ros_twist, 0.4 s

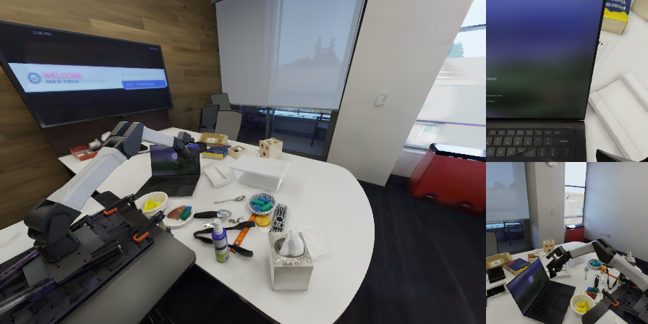R 606 177 111, 58 36 -73, 52 -86 0, 74. Camera 27 -578 593, 76 47 -46, 51 -86 -3

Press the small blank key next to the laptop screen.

finished: true
